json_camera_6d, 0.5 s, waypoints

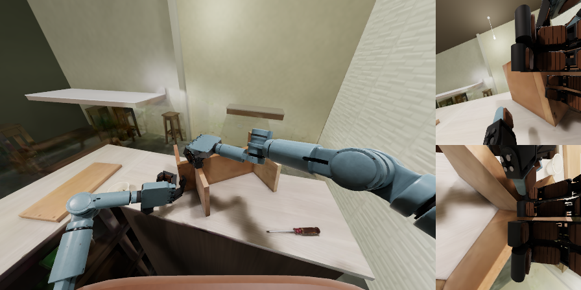R -100 87 617, -1 86 51, 53 44 -73, 0, tips -73 -89 89, -68 -95 101, -41 -92 86, -14 -82 62, 5 -92 53. L -232 169 632, -33 -45 83, 94 -24 24, 85, tips -77 66 113, -93 162 114, -70 177 111, -12 82 59, 8 91 53. Base. Camera 561, 0 -86 -50
{"right": {"position": [-0.100, 0.087, 0.617], "rotation": [0.847, -0.261, 0.462, 0.531, 0.437, -0.726], "gripper": 0.000, "thumb": [-0.073, -0.089, 0.089], "index": [-0.068, -0.095, 0.101], "middle": [-0.041, -0.092, 0.086], "ring": [-0.014, -0.082, 0.062], "little": [0.005, -0.092, 0.053]}, "left": {"position": [-0.232, 0.169, 0.632], "rotation": [-0.093, -0.857, -0.507, 0.940, -0.244, 0.239], "gripper": 0.085, "thumb": [-0.077, 0.066, 0.113], "index": [-0.093, 0.162, 0.114], "middle": [-0.070, 0.177, 0.111], "ring": [-0.012, 0.082, 0.059], "little": [0.008, 0.091, 0.053]}, "base": [0.000, 0.000, 0.000]}

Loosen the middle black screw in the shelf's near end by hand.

{"right": {"position": [-0.100, 0.087, 0.617], "rotation": [0.847, -0.263, 0.462, 0.532, 0.430, -0.729], "gripper": 0.000, "thumb": [-0.072, -0.088, 0.090], "index": [-0.067, -0.095, 0.101], "middle": [-0.041, -0.092, 0.086], "ring": [-0.014, -0.081, 0.062], "little": [0.005, -0.092, 0.053]}, "left": {"position": [-0.232, 0.172, 0.634], "rotation": [-0.141, -0.839, -0.525, 0.934, -0.289, 0.211], "gripper": 0.083, "thumb": [-0.076, 0.067, 0.113], "index": [-0.093, 0.162, 0.114], "middle": [-0.070, 0.177, 0.111], "ring": [-0.012, 0.083, 0.061], "little": [0.008, 0.092, 0.053]}, "base": [0.000, 0.000, -0.001]}
